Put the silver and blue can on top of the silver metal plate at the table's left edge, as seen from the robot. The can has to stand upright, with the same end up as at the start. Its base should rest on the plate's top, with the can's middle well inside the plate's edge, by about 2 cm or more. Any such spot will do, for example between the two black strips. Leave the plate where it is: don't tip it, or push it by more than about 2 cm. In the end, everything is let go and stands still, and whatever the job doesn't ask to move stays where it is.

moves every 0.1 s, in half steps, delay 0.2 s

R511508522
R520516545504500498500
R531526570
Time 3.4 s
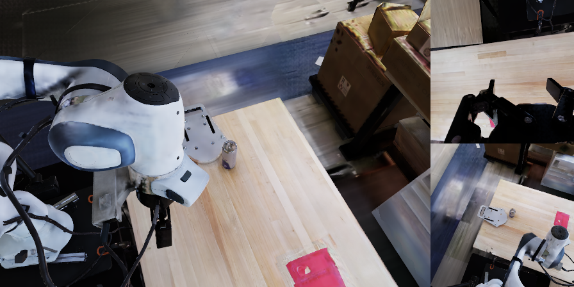C558 R471659294489597478474519595088e359579308

R541534586505502497500
R541534586505502497500
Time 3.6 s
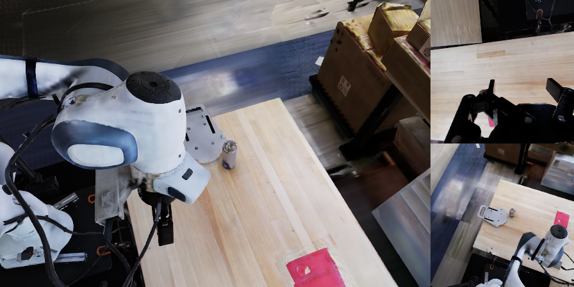C558 R472660297489597478473518595088e360579308

R544536585505504497500
R544536585508504496500
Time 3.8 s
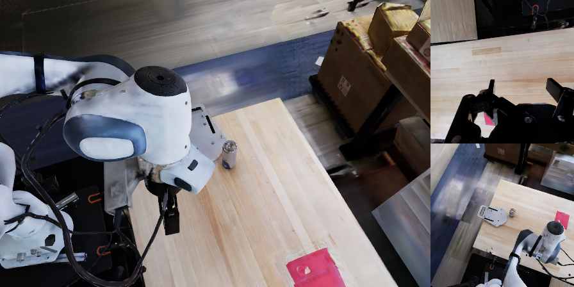C558 R475662303490597480473517595088e362578309

R545536587508504496500
R539524566505504497500
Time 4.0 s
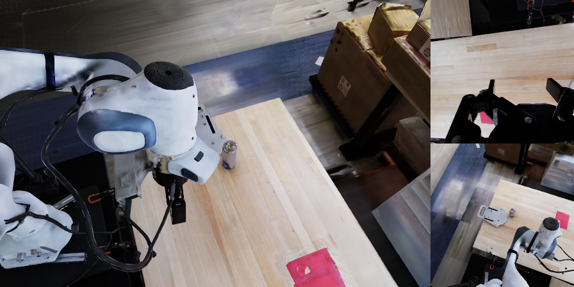C558 R477665309491598481473516595088e365578310

R540526567505504497500
R542528571505504497500
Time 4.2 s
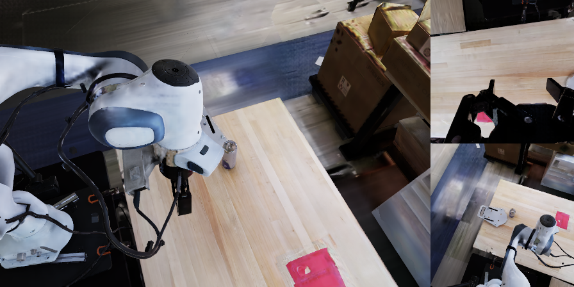C558 R479668315491598483473515595088e368578311

R545534581507504495500
R538526567505504497500
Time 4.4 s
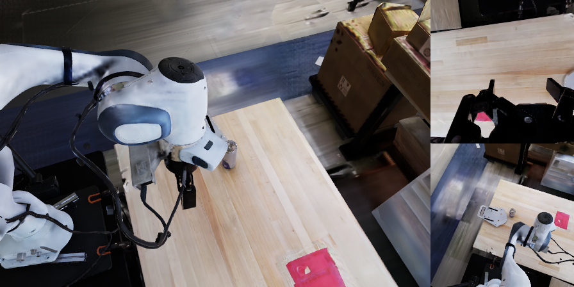C558 R481670318492598483473514595088e370578311

R539530569505504497500
R542532571507504498500
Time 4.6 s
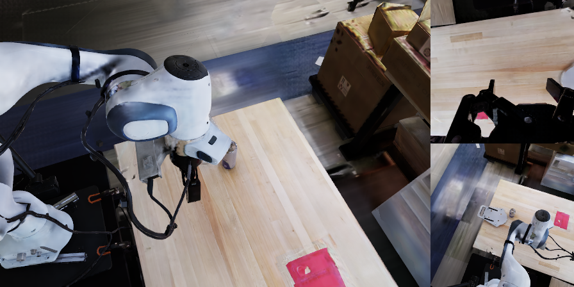C558 R483673323493599485473513595088e373578312

R546538579507504498500
R539530566507504498500
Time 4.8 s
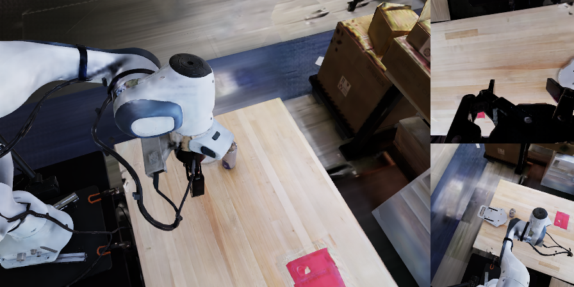C558 R486676329494599486473512596088e376578314

R539534569505504497500
R541538573505504497500
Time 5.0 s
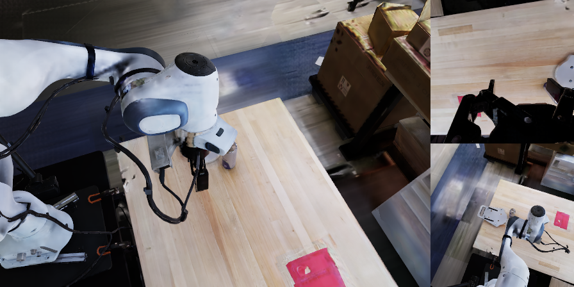C558 R488679334494599487473511596088e379579315

R545542581507504498500
R538534567506504499500
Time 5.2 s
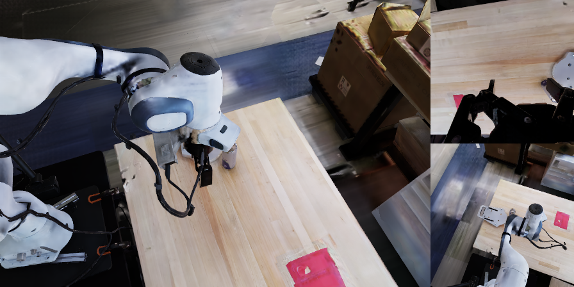C558 R490682338495599488473510596088e383579317

R539536569507504498500
R542540571507504498500
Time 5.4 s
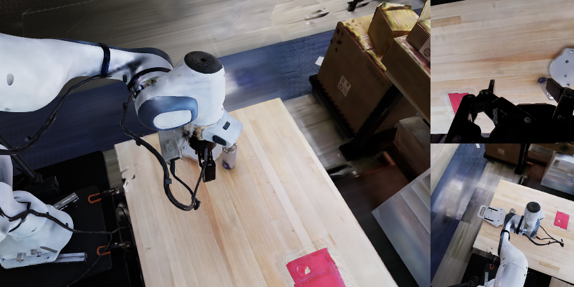C558 R492685343495599490473509596088e386580318

R544544578508504496500
R536536566505504497500
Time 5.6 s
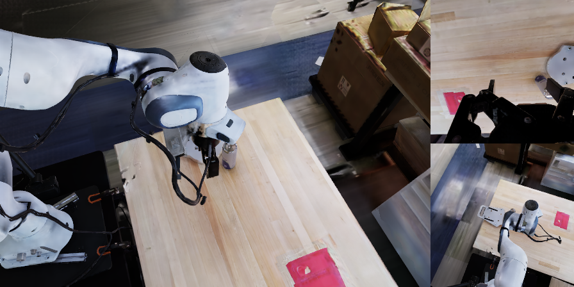C558 R494688347496599491473508596088e389581320

R538540567505504497500
R539542572507504498500
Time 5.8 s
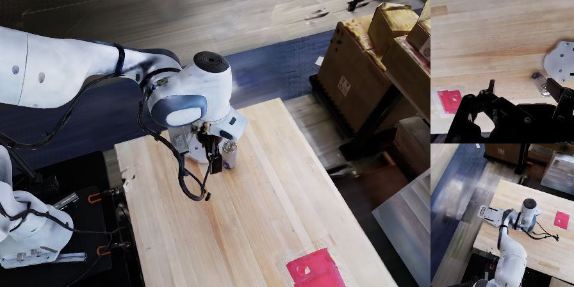C558 R497692352497600492473506596088e392582321

R543548580507504498500
R537538565507504498500
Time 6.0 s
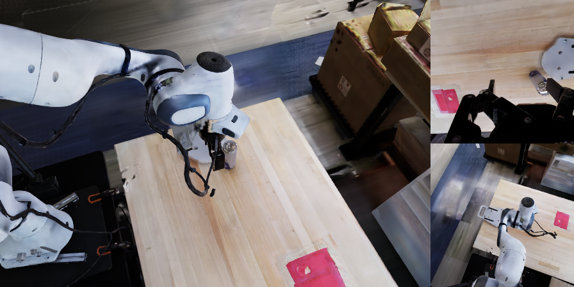C558 R498695356497600493473506596088e396583323

R538544567507504498500
R541546570507504498500
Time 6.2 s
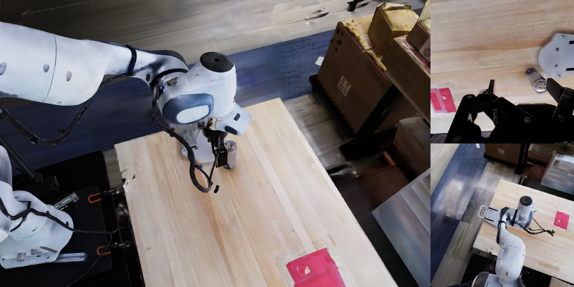C558 R500698361498600495473505596088e399584325

R543552577507504498500
R536542566507504498500
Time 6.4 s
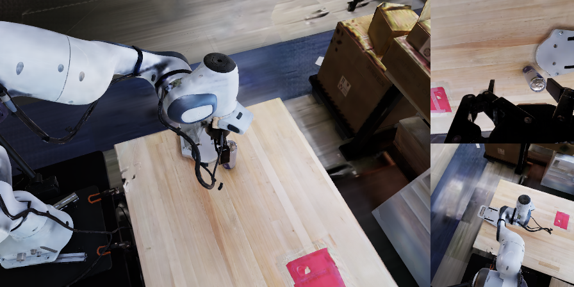C558 R502702365498600496473504596088e402586327

R536544566506504499500
R534542562506504499500
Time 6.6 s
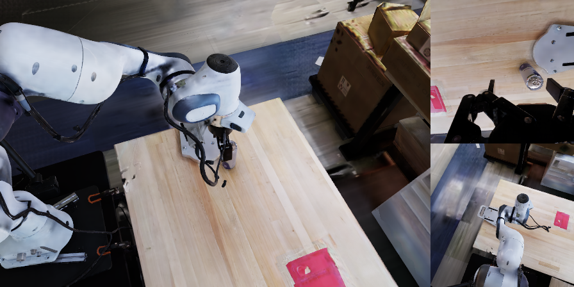C558 R505705369499600497473503596088e406588329

R534538559504504498500
R531536557
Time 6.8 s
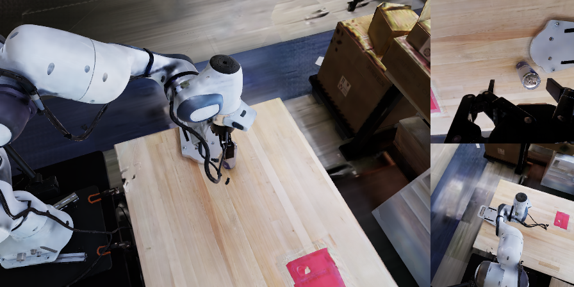C558 R506708372499600498473502596088e408589330

R526526544
R523520538
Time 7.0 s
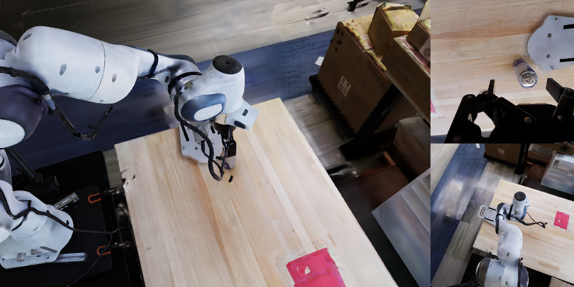C558 R508712376500600498474501596088e411592332

R523516532
R521514531
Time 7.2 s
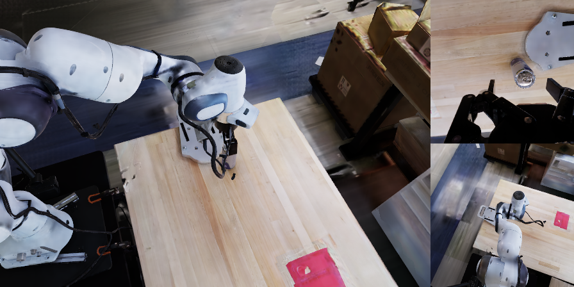C558 R509715379500600499474501596088e413594334

R518514528
R517512527
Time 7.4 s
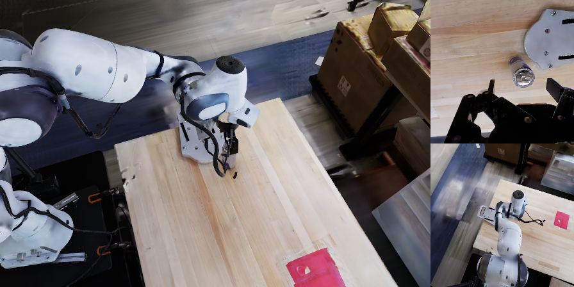C558 R510716380500600499474501596088e415595335

R517512527
R517512527
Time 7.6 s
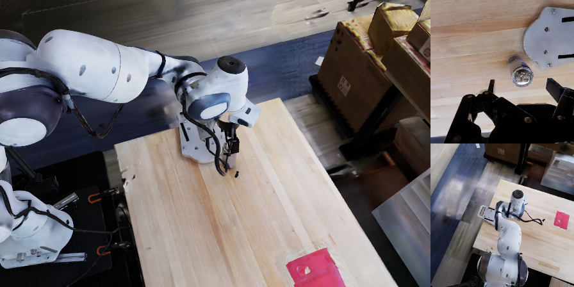C558 R510717382500600499474501596088e416596335

R516510524
R513506519
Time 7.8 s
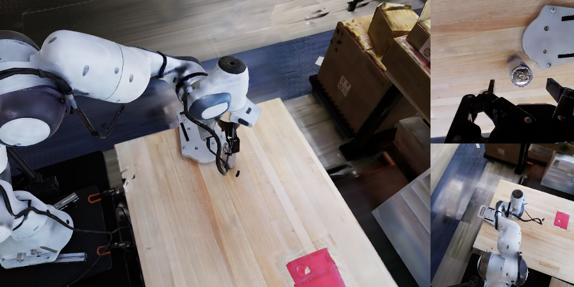C558 R511718383499600499474501597088e417597336

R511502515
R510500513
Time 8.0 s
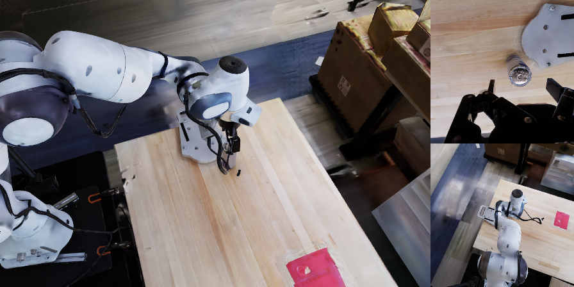C558 R511719383499600499474501597088e417597336

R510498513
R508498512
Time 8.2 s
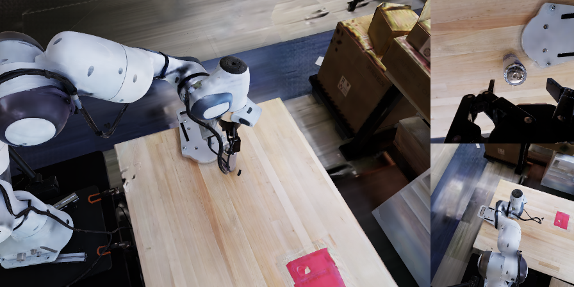C558 R512719384499600499474501597088e418598337

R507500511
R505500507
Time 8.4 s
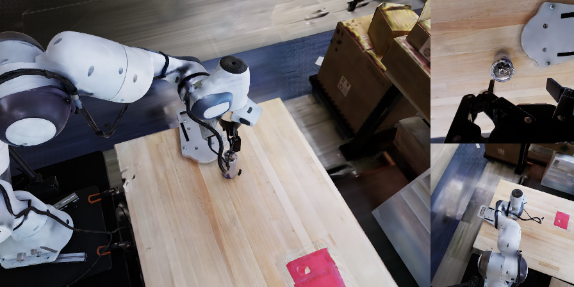C558 R512719384500600499474501597088e418598337

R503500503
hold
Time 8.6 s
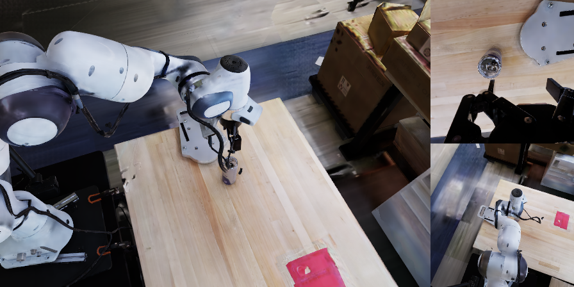C558 R512719385500600499475500597088e418598337

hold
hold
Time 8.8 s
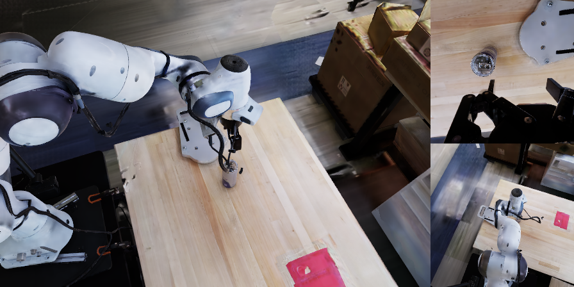C558 R513719386500600500475500597088e418598337

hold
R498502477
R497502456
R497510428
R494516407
